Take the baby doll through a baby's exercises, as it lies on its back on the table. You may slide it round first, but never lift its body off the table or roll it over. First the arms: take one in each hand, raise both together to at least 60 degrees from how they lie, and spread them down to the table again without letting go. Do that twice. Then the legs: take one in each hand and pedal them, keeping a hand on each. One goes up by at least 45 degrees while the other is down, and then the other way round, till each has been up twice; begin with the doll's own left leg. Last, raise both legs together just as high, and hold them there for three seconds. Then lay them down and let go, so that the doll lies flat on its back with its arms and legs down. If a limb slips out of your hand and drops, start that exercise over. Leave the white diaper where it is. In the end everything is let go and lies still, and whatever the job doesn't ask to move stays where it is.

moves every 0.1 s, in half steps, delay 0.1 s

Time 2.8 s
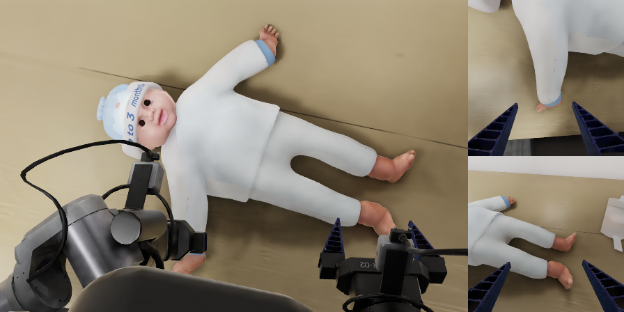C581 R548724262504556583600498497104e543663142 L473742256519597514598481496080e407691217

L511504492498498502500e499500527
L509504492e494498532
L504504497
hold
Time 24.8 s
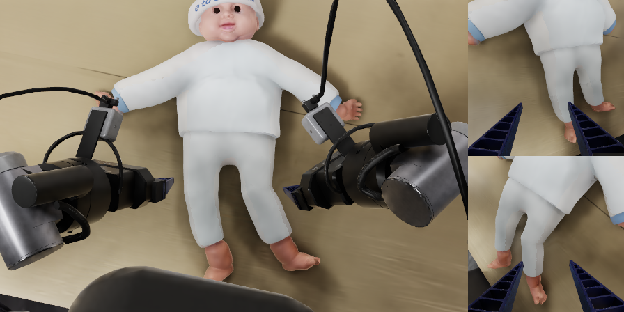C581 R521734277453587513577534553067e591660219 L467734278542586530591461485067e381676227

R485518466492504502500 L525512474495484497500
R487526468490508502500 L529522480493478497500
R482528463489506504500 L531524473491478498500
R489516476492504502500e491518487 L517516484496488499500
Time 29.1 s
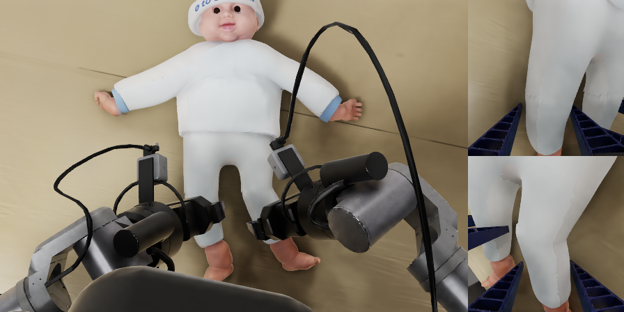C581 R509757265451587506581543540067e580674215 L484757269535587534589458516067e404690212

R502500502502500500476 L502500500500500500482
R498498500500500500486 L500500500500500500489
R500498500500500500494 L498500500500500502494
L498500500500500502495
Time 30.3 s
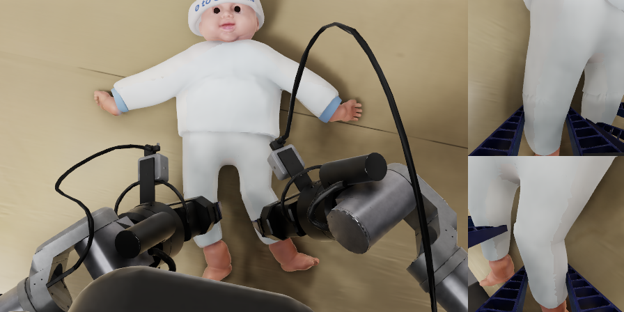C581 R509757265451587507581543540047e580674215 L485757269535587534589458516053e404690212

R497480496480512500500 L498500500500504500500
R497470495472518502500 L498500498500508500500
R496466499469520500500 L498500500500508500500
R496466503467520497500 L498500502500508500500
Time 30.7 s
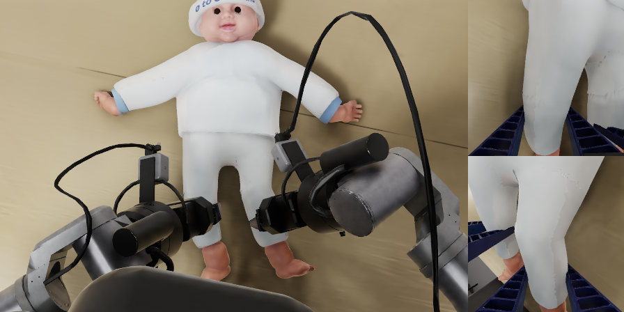C581 R508752264451587497584549523047e579674219 L485757269536587533590458513053e403690213

R497466507467518497500 L498500502500508500500
R498466511468518494500 L496500503502506500500
R497466513468520492500 L496500503502506500500
R497466515470518492500 L496500503500508500500
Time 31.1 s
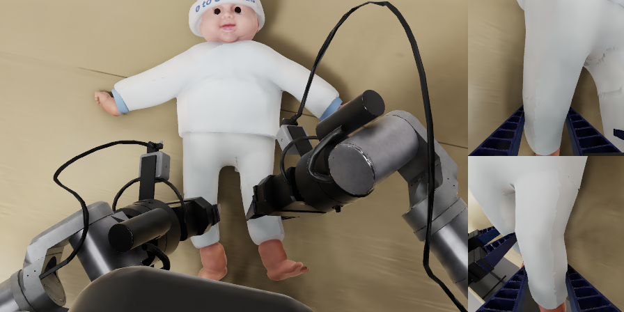C581 R507745264452586482587549499047e575672228 L484757269538587531590457509053e402689215

R498468519469518490500 L498500502500508500500
R498468521467516488500 L498502502500508500500
R499472523469514488500 L496502503500508500500
R499476523473514487500 L496500503502506502500
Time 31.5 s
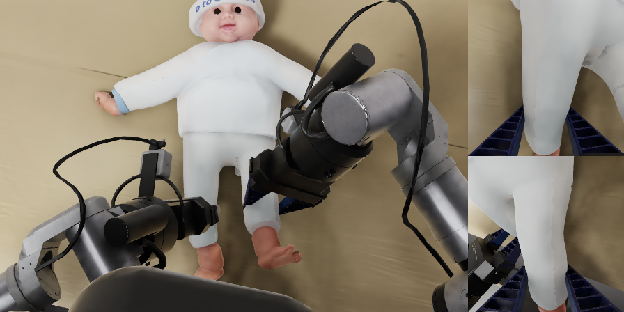C581 R506738267455583467589540477047e569669239 L484757269540587529590457504053e400689217

R500484518482510489500 L496500503
R501488516484506491500 L498500500500504500500
R500490512484506491500
R500492512488506492500e482470532 L498502500500504500500
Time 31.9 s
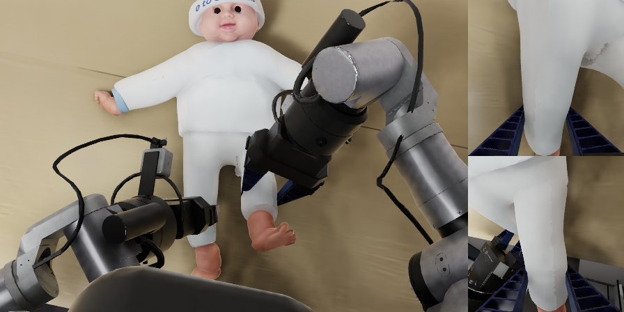C581 R505734270458580458589530467047e562666247 L484757269540587528591457502053e399689218

R502494510491504494500e486470529
R504496509490504492500
R503498505493502495500
R504498507493502495500 L498500500500504500500
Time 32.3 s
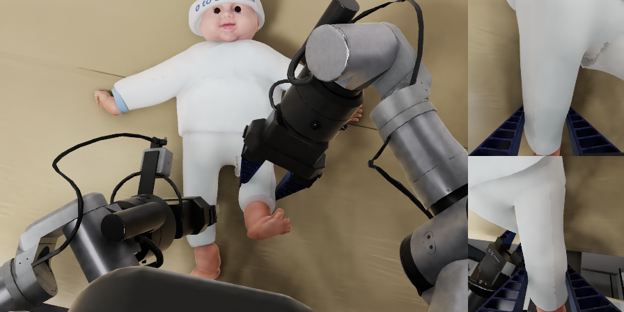C581 R505732272459578453589524462047e558661252 L484757269541587528591457501053e399688219

R504498509491504494500
R504498507493502493500
R505502503e498484511
R504504501e507488505
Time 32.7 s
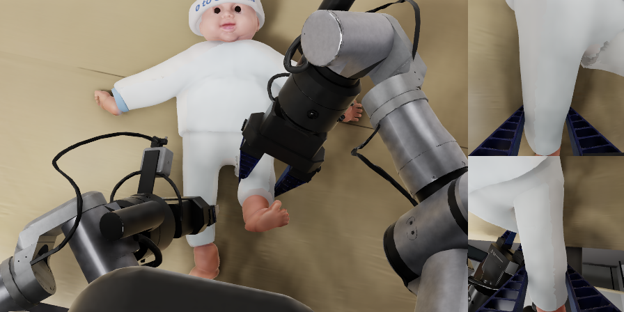C581 R504731273460577450589520460047e553660255 L484757269541587527590457499053e399688219

R506504501
R506502501
R506502501
R504504501
R504504501
R504502501
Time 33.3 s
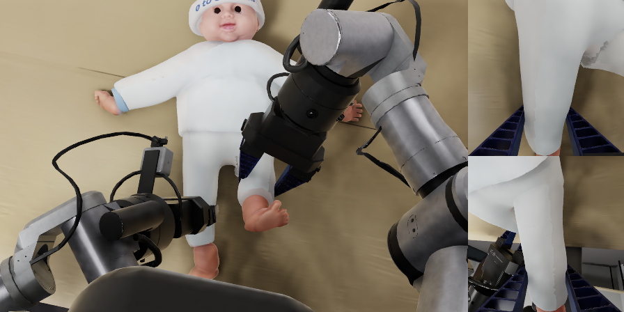C581 R504731273461577450590519460046e554658256 L484757269541587527590457499053e399688220

R503506495506500499500 L500496498494500501500
R502510491512500500500 L499492496490500500500
R502520481523500501500 L499480496478498500500
R501528475533498501500 L499470494468498502500
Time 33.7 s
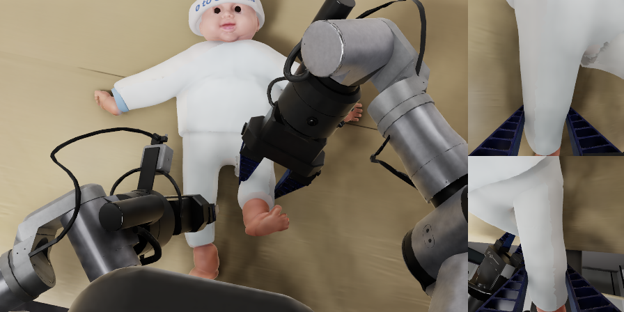C581 R504732272461580455589522461046e559660252 L484756269541589521590457502053e399688223

R499534474537496503500 L498466498464498503500
R499536474537496503500 L498468500462496504500
R499536474537496503500 L497468505462496504500
R499536476537496501500 L497468507462496504500
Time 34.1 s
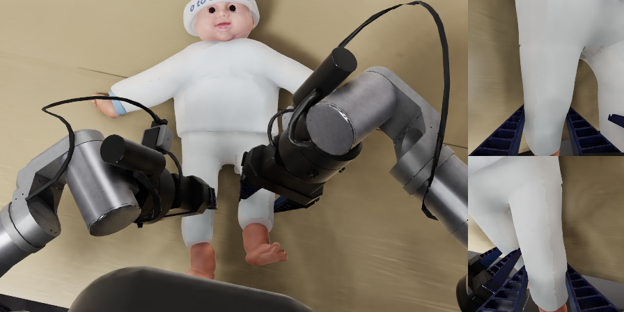C581 R505740268460589477590532470046e574663240 L484749268540592497591461515053e403688235

R498538480537496501500 L498468511462496504500
R496538480537496501500 L498470513462496504500
R496538482535496501500 L499470516462496506500
R497540484533496501500 L499472516462498506500e525466574
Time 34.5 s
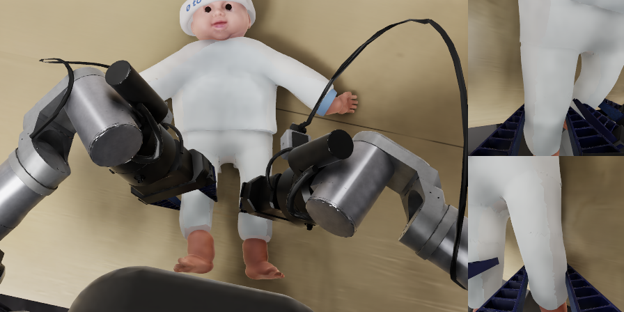C581 R504748266461592504590539482046e582666228 L483742269538588472591469527053e410685248

R497540486533496501500 L500472520464498503500e522458577
R496538489533496501500 L499476523464498505500
R496528489521498502500 L497484517475498505500
R495520487511500502500 L500492512484498503500
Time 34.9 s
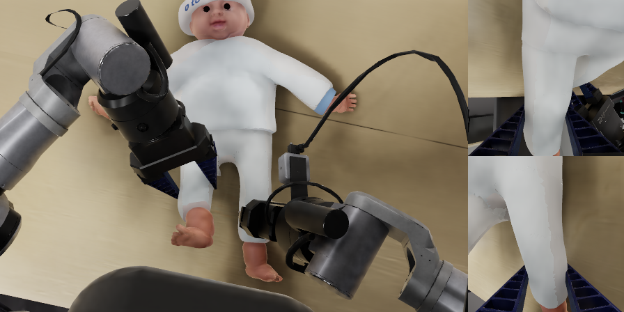C581 R504755266461588526591542496046e584670217 L483736273536579451592480535053e415678261

R497506486498500500500 L501500504498500500500e488480519
R497494484486500501500 L501506496510500500500e467486507
R497478486474502501500 L500518488526502499500
R500466490465504501500 L503526483534502497500
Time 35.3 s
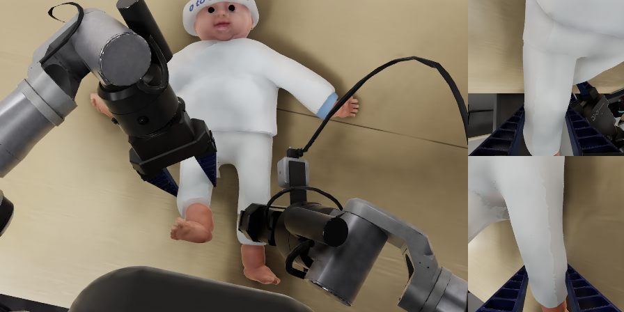C581 R504755265460588524590542494046e584670217 L483736273536580451592480535053e413676263

R503462495463502499500 L503528483538502496500
R504460499461502500500 L503528483540504496500
R503460504461502500500 L503530485540504496500
R504462507463504497500 L503530487538504494500
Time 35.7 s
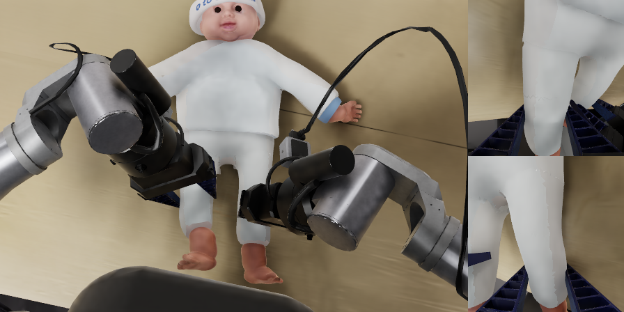C581 R504747264460592500590540481046e582665229 L483743270537589474592470526053e404679254

R503462514463504497500 L502530489538504494500
R501462516461502500500 L502530489538502496500
R502462520461502500500 L502530491538502496500
R503464524461504498500 L504530491536504497500
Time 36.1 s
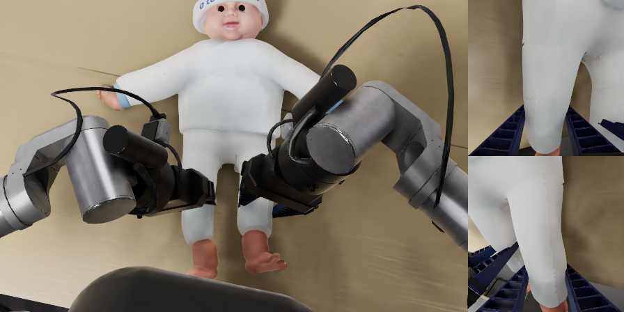C581 R504739267460588475590532470046e574662241 L483750269539592501591461514053e397682243

R503466526463504497500 L503530493535504499500
R502468528463504497500 L503530495535504499500
R503478524473504497500 L505520495524502497500
R502488518484504499500 L505512493512502498500
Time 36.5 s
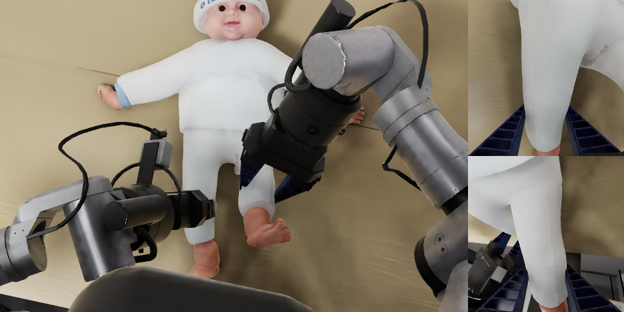C581 R505733271461580454590521461046e560659252 L483756270540588524591458501053e394684233

R501498504498502500500 L504502491500500498500
R499506494510502500500 L502496489490500500500
R498518482523498501500 L502484487476498501500
R497526476533496501500 L500472488466498503500
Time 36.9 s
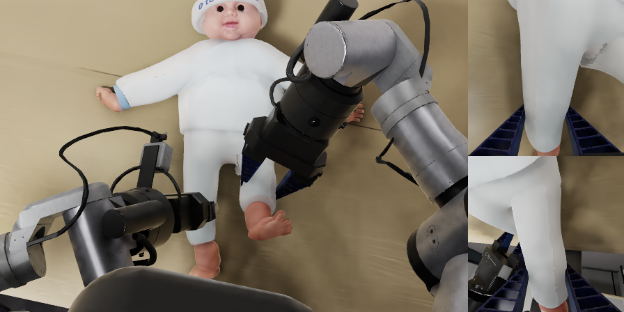C581 R505733272461580455589522460046e560659252 L484755269541588522591458502053e394684233

R494532473537496503500 L499468494462498504500
R494534473537496503500 L498468498462498504500
R495534475537496503500 L496468503464496503500
R497536476537496503500 L499468506464496503500
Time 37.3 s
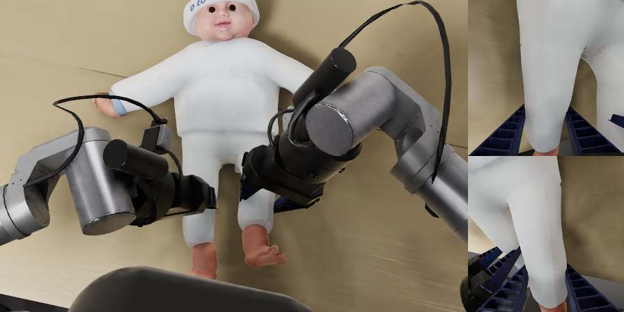C581 R505740268461589478590532470046e574662241 L484749268539592497591462515053e397682244

R496536478537496503500 L500468508462498504500
R496538480535496501500 L498468513462498504500
R494536483533496501500 L499472515464498503500
R495532485529496502500 L501476514468498502500
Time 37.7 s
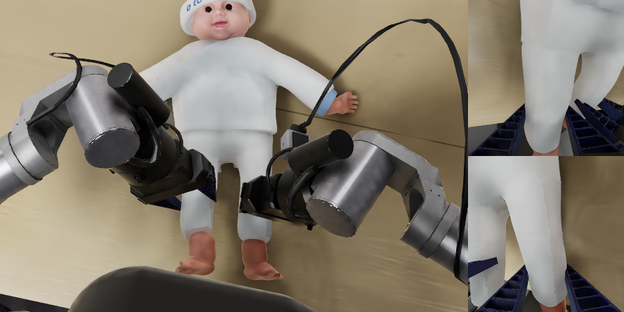C581 R505748266461592503590539482046e582664230 L483742269538588472591469527053e403679254

R495524487519498502500 L500484512478498502500
R495520487515498501500 L500488512482498504500
R498518488513498502500 L502488512484498503500
R498516488511498502500 L502490512486498501500
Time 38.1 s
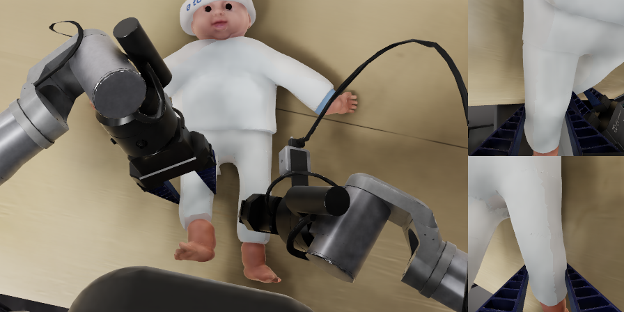C581 R504753266461590518591541491046e584667222 L483738271536583458592477533053e409677261

R498516488508500500500 L502492510490500500500
R496514489506500501500 L502492510490500502500e507478525
R496510489504498501500 L502494508494500501500e501478524
R496510489504498501500 L499496506494500501500
